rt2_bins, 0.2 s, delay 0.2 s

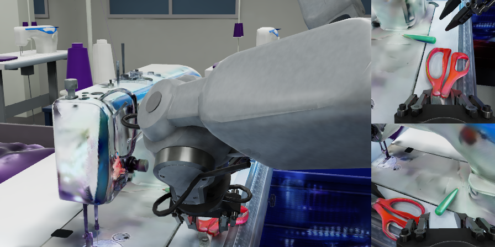R 300 -126 54, 66 28 -70, 41 -91 2, 43. L 294 23 12, 8 -70 -70, -99 -12 0, 34. Camera 169 648 327, 24 -94 -23, -97 -25 0

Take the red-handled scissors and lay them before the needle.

0 131 128 122 128 129 102 131 128 128 128 128 128 128 255
